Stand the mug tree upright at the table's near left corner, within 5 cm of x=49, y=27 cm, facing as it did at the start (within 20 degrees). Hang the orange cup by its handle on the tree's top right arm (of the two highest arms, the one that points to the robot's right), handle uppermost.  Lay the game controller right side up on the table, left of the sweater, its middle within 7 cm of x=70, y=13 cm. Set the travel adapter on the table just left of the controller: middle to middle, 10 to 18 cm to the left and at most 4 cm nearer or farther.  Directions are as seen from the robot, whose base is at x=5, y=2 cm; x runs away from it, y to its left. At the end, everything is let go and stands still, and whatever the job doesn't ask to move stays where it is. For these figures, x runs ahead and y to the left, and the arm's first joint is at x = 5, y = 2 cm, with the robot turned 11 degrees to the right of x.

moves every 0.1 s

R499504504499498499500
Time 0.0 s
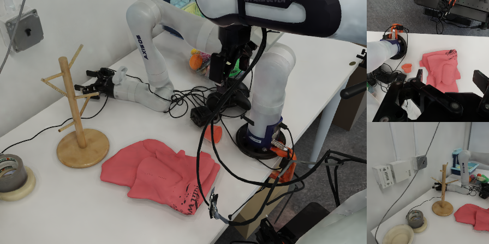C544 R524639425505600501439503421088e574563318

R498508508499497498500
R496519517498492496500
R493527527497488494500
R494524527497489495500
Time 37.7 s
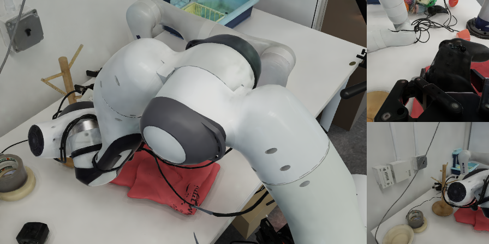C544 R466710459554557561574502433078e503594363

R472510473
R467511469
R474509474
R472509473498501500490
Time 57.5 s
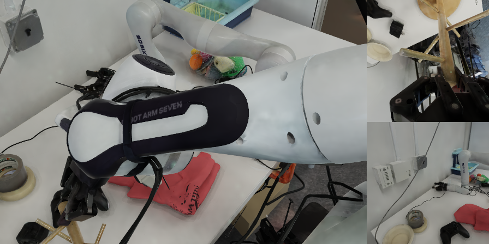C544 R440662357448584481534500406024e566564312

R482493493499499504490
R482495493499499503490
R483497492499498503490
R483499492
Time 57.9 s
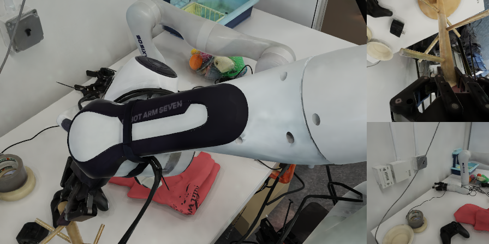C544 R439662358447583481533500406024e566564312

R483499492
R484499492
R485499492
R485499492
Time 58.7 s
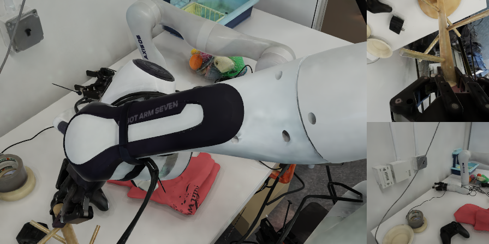C544 R437662356446582481534501406024e565563313

R491500496
R495500498
R500500500
R500500500
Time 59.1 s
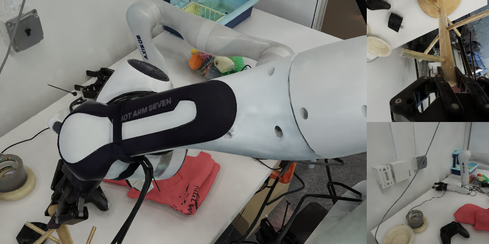C544 R435662356446582480535500406024e563563315

hold
hold
R501500500500500500540
R501500500500500500540
R501500500500500500540
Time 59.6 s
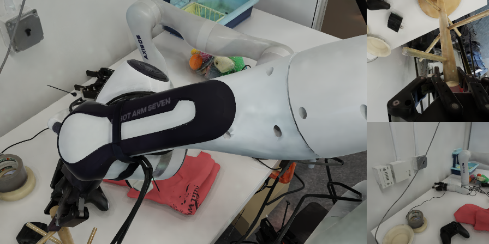C544 R435663356446582480535500406038e563563315

R501499500500500500540
R501498500500500500532
R501496501501500501523
R501495501501500501514
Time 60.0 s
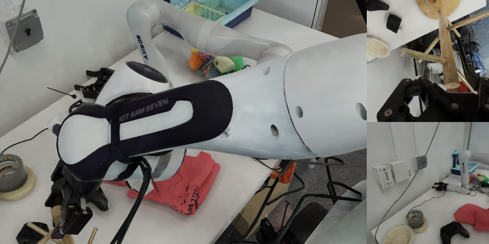C544 R435664356446582479535500406072e563563315

R501494501501501501506
R501494501
R501495501
R501496501
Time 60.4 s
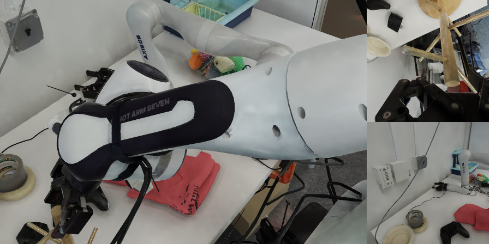C544 R435663356446582480535501406074e563563315

R501498500
hold
hold
R502502500
R502502500
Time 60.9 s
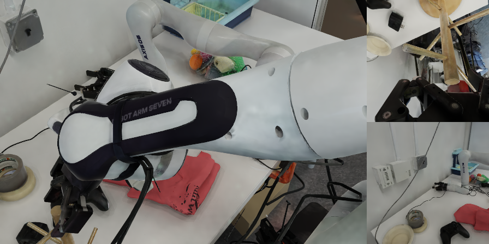C544 R435662356445581480535501406074e563563315

hold
hold
hold
hold
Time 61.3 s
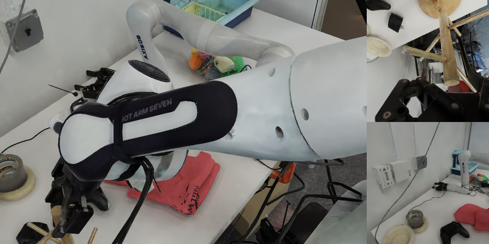C544 R435662356445582481534501406074e564563314

hold
R502496501
R505492502
R512482507500499499508
R518474511500498498508
R523469524502497493505
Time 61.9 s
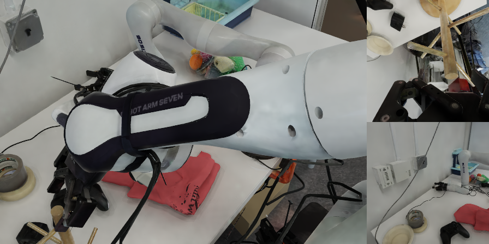C544 R438658358445581481534501406083e566563312

R524467536503495489500
R519472545504495486493
R512478549504494484493
R506484551504494483495
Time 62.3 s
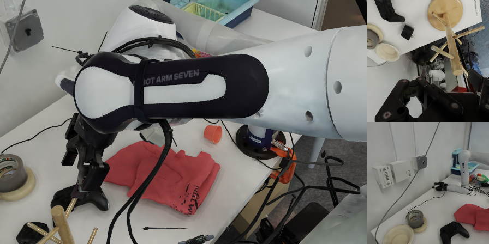C544 R445649369456588484538502408075e567564311

R501492538501495487500
R498495540501495487500
R499496544501494485500
R500493550502493483500
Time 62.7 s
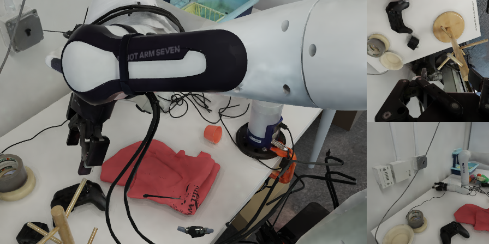C544 R446646378466593485542501409075e562563315

R498494541501495487500
R499495544501495487500
R502497547502494485500
R504496550503494484500
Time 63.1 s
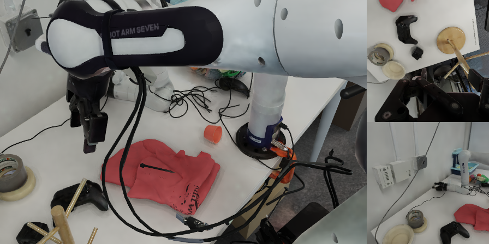C544 R448644390480597488547499412075e555562325

R507502553503493484500
R511509554504493484500
R512514549503494485500
R516521545503494486500
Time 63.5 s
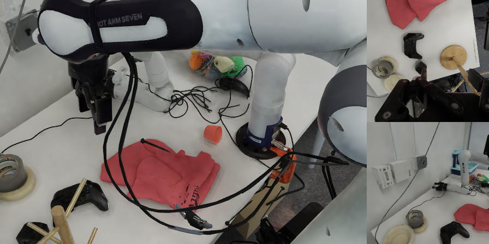C544 R451645403493599493552497414075e549562334

R520526543503493486500
R524530542503493486500
R518523533502494489500
R519523532502493490500
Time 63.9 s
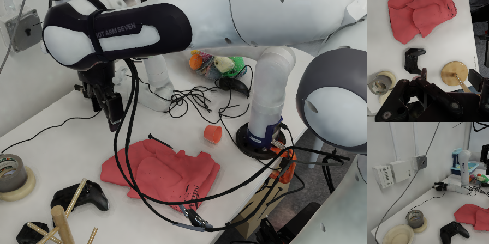C544 R457653411505600496555495416075e546563340

R521524534502492490500
R525528538503492489500
R520524532502493491500
R521527533502493491500
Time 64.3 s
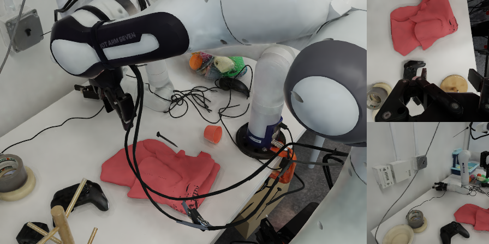C544 R463659418513599500558492419075e544564344

R522530535503492491500
R525533539504492491500
R520528533502493493500
R521530533502493493500
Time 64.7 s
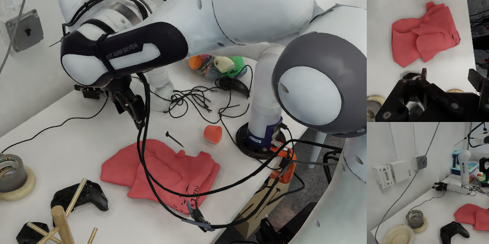C544 R468665424520598504561490422075e542565347

R523531535502492493500
R526534538503491492500
R521529531502493494500
R522531531502493494500
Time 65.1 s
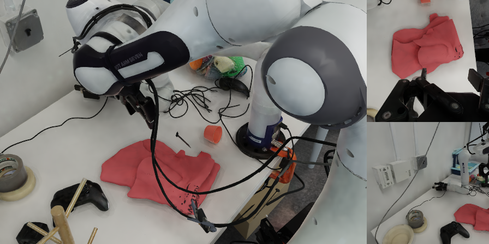C544 R474673433526596508565489425075e541566352

R523532533502492494500
R527534536502491493500
R522529530501493495500
R523530530501493495500
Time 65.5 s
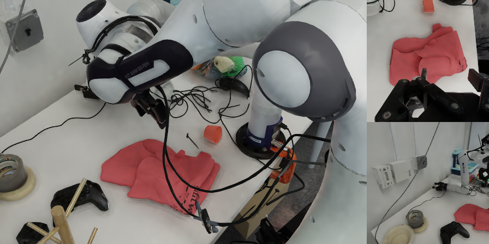C544 R480680440530595512568487428075e539568356

R524532532501492495500
R527535536502491494500
R522530529501493495500
R523531530501493495500
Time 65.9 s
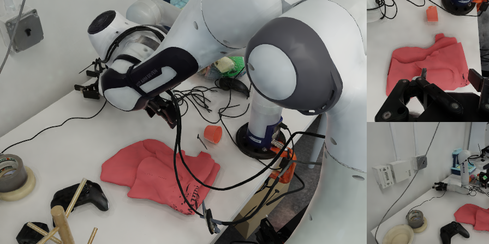C544 R486687447533593515571486431075e538570361

R524532531500492495500
R527535535501491495500
R522530529500493496500
R523532529500493496500
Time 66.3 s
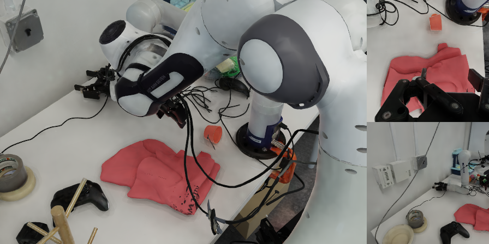C544 R492694454535592518574485435075e538572365

R525533530500493495500
R527535533500492495500
R530538535500491495500
R531540536499491495500
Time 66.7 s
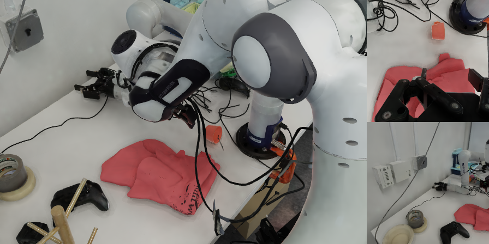C544 R498701460537591521577483438075e537575370

R531540535499492496500
R531540535499492496500
R530539536500493496500
R529537535500493496500
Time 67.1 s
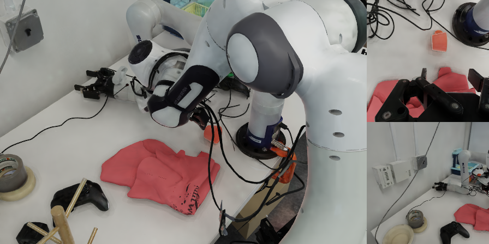C544 R508711469538589524580482443075e537579377

R522530528499494497500
R519527525499495497500
R517524523499496498500
R516523523499496498500
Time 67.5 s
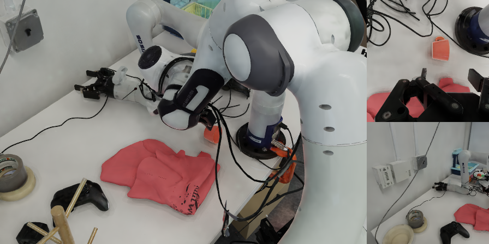C544 R512717473538589525581481444075e537583381

R516522521499496498500
R515521519499497498500
R514519517499497498500
R512518516499497498500
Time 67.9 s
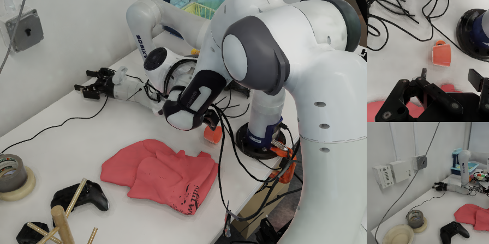C544 R515720476538589525581481444075e537585384

R512517515499497498500
R512517515499497498500
R513517515499496498500
R511515513499496498500
